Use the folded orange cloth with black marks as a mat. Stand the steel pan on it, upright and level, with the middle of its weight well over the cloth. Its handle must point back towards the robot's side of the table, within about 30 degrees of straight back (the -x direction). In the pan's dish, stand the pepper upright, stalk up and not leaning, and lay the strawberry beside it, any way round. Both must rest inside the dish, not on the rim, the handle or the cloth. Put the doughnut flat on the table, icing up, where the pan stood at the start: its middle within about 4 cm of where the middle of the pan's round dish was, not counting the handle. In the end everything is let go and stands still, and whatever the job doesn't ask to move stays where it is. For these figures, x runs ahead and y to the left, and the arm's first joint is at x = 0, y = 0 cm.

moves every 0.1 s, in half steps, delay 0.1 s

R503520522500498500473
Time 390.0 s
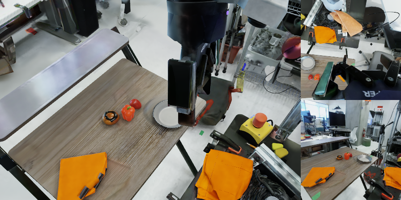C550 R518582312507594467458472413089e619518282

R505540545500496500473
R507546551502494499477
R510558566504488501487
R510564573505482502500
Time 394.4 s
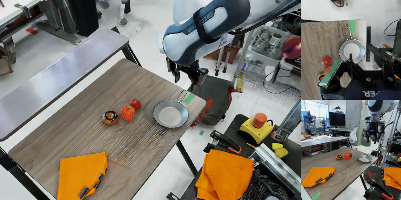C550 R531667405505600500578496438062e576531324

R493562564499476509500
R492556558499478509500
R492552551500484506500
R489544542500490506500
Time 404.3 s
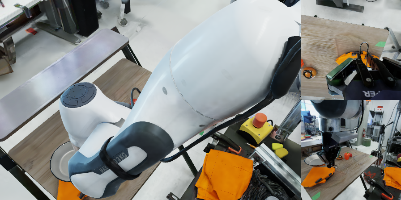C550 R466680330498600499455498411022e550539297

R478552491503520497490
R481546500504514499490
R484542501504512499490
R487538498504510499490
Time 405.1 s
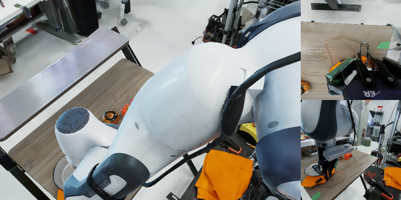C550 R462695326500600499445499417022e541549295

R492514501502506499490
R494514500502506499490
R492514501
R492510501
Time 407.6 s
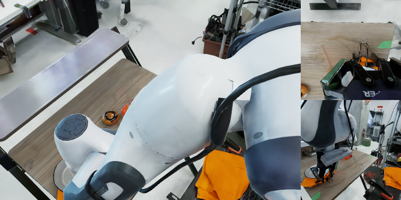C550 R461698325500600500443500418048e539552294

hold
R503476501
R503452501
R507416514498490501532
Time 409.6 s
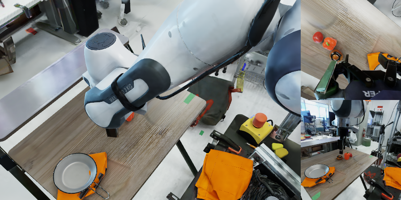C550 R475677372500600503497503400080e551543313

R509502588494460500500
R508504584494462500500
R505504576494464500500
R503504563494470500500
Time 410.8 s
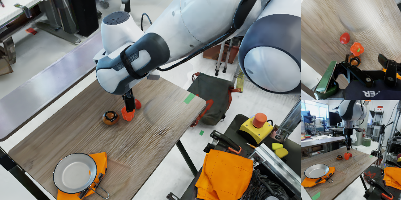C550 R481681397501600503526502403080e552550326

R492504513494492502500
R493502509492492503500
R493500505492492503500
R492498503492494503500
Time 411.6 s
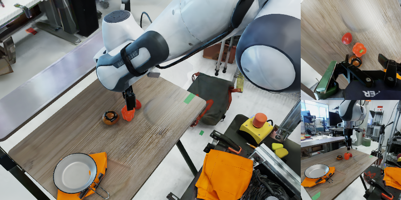C550 R481681398501600501529501404080e552552328

hold
hold
hold
R499500496
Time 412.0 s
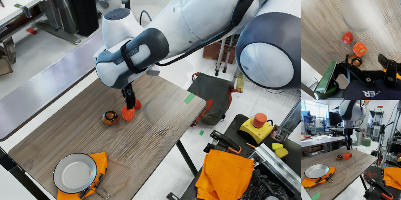C550 R480681399501600500530500404080e552552329

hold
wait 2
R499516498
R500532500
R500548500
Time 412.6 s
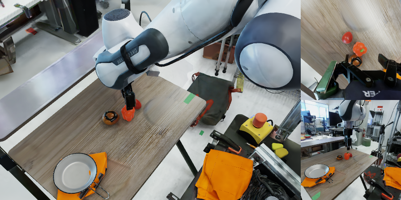C550 R480682399501600500529499404080e552553329

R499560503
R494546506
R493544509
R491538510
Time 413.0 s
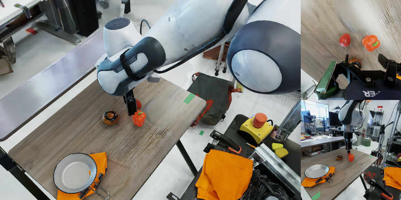C550 R482689398502600498529498404080e550556331

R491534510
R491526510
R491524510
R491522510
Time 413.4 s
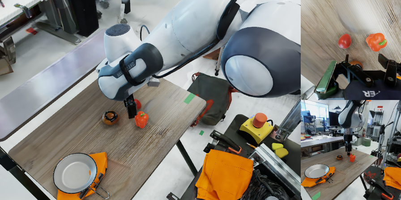C550 R481693398502600499529498404080e549559332

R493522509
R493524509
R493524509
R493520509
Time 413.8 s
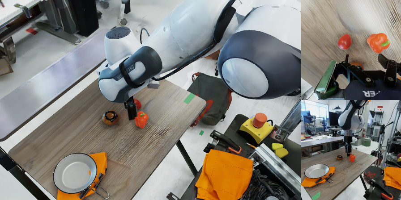C550 R481696398502600499529498404080e548561332

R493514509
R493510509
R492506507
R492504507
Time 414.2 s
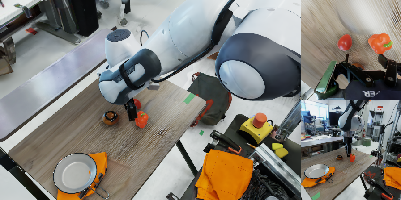C550 R481698399502600499529498404080e548562333

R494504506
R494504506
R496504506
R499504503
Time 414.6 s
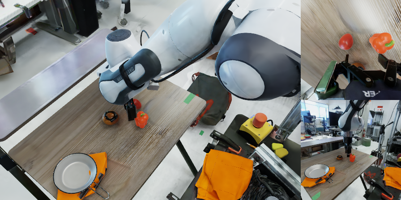C550 R481698399501600499529499404080e548562333

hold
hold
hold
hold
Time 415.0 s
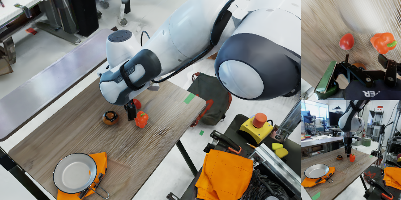C550 R480698400500600500529500404080e548562333

hold
R501476497
R501452497
R507416495
R514386491499502498500
R546380469
R578386452498506494500
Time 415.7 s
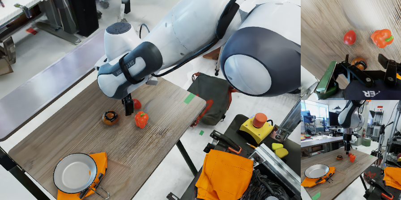C550 R478692401498600501529501404080e549560332

R595444444498506494500
R597500443497506492500
R582536450500504494500
R558556467501504496500
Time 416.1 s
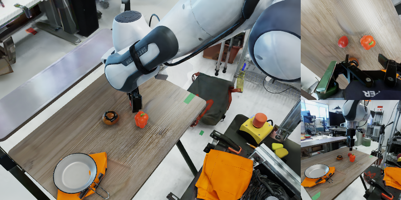C550 R487683395498600499527500404080e555548328

R537554479
R519546489
R509538495
R506530498
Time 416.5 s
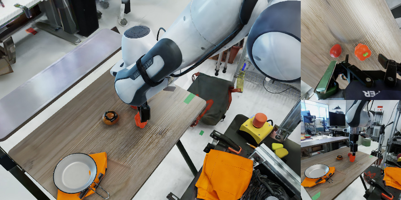C550 R493691392500600499526499404080e555549329

R504526499
R502522499
R500520500
R500520500
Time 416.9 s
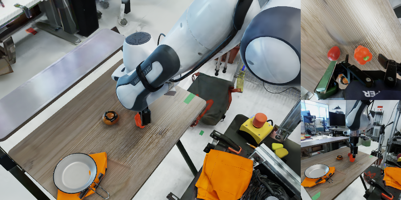C550 R493695391500600499526499403080e553551330

R499520503
R499518503
R498512505
R498506505
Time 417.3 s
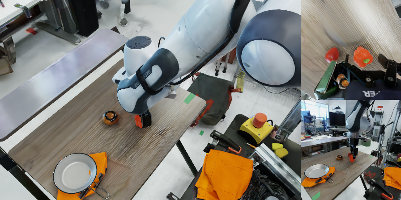C550 R494698391500600499526499403080e553552330

R496502506
R495500504
R495500504
R495500504
R497502503
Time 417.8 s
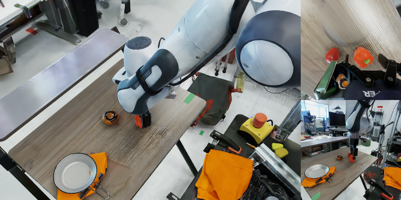C550 R493698391500600500526500403080e553553330

hold
hold
hold
hold
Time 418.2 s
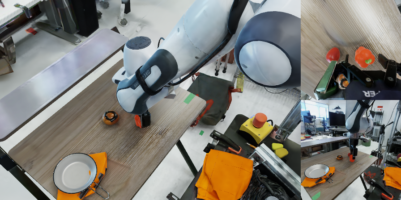C550 R493698392500600500526500403080e552553331

hold
hold
R501498497500500500460
R501498497500500500460
R501498497500500500460
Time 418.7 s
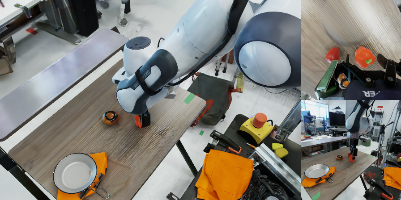C550 R493698392500600500526500403072e552553331

R502498499500500500460
R502498499499500498460
R504498499499500498460
R504500499499500498460
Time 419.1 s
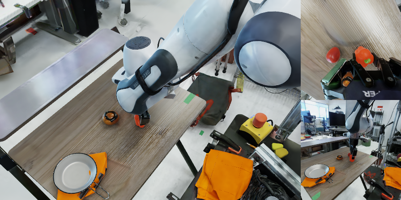C550 R493698392500600500526500403047e552553331

R504500499499500498460
R504500499499500498460
hold
hold
hold
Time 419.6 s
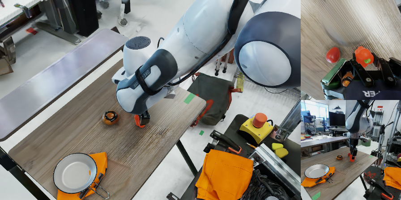C550 R493698392500600500526500403047e552553331

hold
R501472497
R499446496
R481414475
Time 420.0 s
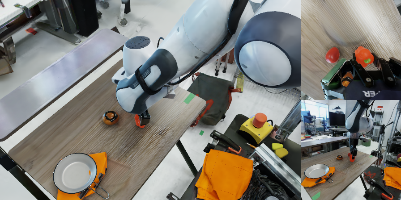C550 R493698391500600499526499403047e553553330

R463388456
R450402435
R445428422
R450456418
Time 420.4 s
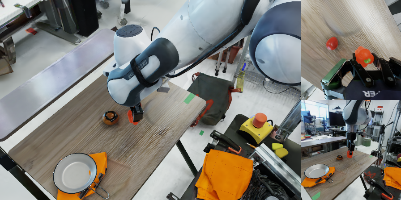C550 R486686386499600497526498403047e554547326

R470478438506502498490
R471490442506502498490
R468492443506502498490
R458492439506502498490
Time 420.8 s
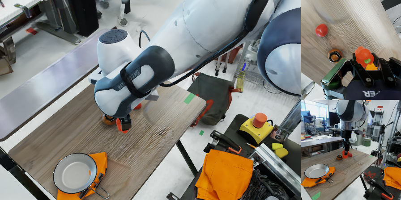C550 R478683375500600497526497403047e553545320

R463490449
R458492445
R451492443
R442492437
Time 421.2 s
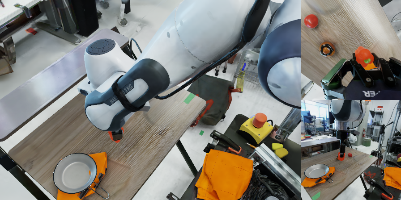C550 R472682366500600498525498403047e551545316

R451492451
R447496451
R444500449
R435502442
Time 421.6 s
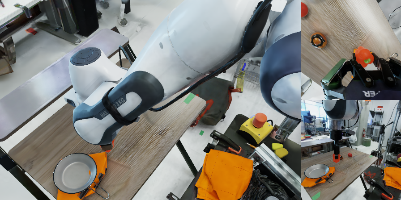C550 R466681356500600498525498403047e549545313

R446504453
R442508450
R443508452
R441508453
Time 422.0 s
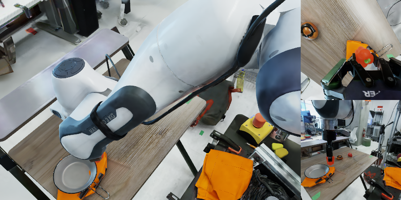C550 R458681347500600498525498403047e546547309

R444508456
R459508472
R466512480
R470516487
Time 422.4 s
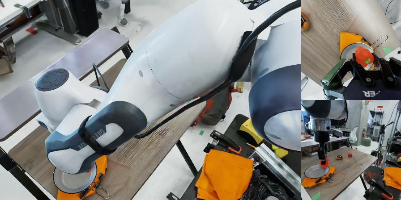C550 R452681340500600498525498403047e544549307

R473516488
R472516486
R475514488
R475514488
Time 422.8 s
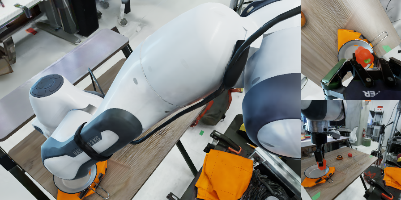C550 R450683337501600498525498403047e542551306

R475512490
R477512489
R480510492
R483508495
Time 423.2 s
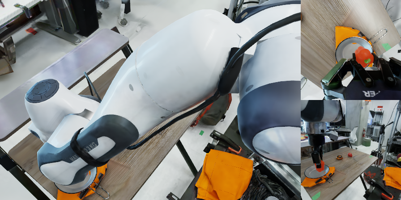C550 R448684335501600498525498403047e541552306

R487506498
R488504502
R490504501
R494502500
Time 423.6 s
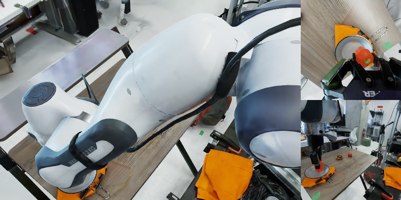C550 R447685335501600499525499403047e540553305

R496502501
hold
hold
hold
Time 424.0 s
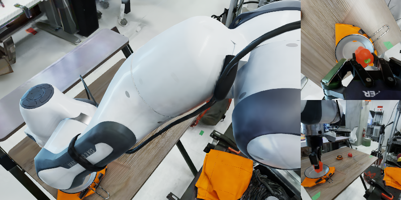C550 R446685335501600500525500403047e539554305

hold
R498512501
R498522501
R496528501
R494528502
R492526503
R491524503
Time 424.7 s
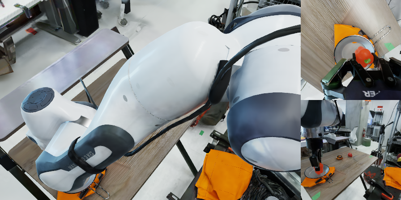C550 R446689335502600500525499403047e538556305

R491518503
R491518503
R491518503
R491514503
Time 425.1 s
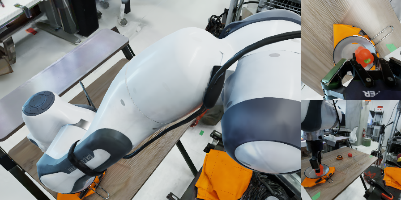C550 R446691335503600500525499403047e537558306

R491512503
R492508503
R492504503
R492502503500502506514
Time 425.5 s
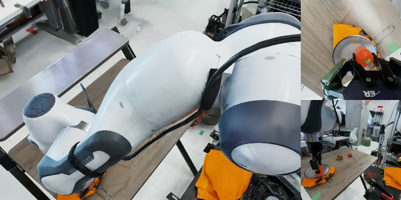C550 R446693335503600500525499403047e537559306

R492502503
R496502501
R500502500499502503496
R504502499498502501490
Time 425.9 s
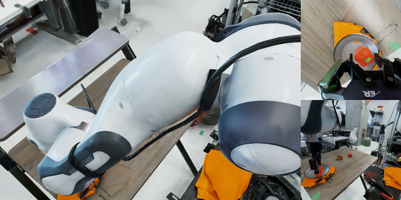C550 R445693335500600501525500403060e537559306

R503502497498500501492
R505500496
R505500496
R505500496
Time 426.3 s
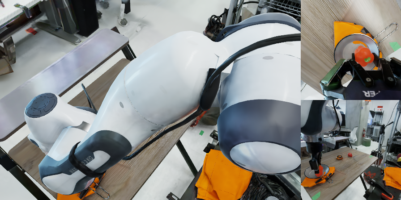C550 R445693335500600500524500403051e537559306

R505500496
R503498497
R503498497
R504498499
R504498499499500498518
R502496499499500498518
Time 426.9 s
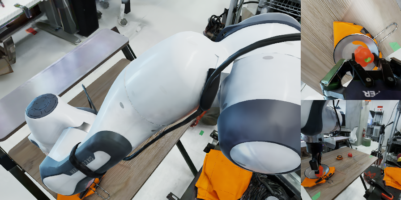C550 R445693335500600500524500403052e537559306

R502496499500500500515
R500494500500500500506
R500494500
R500494500
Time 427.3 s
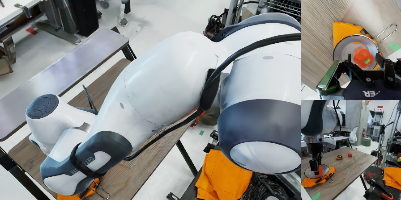C550 R445694335500600500524500403069e537559306

R500494500
hold
hold
hold
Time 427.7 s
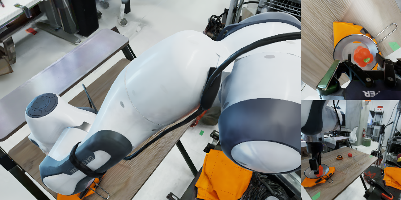C550 R445693335500600500524500403069e537558306

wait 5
R500474500
R500448500
R508412516
R520386533500502500500
R535402558500506500500
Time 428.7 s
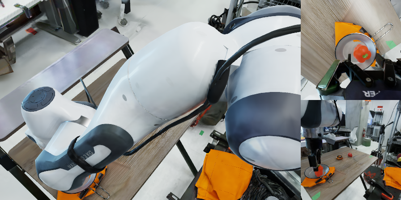C550 R445686336500600500524500403069e539555306

R549428574500512500500
R555456585499514498500
R543482563499510498500
R539496563499512498500
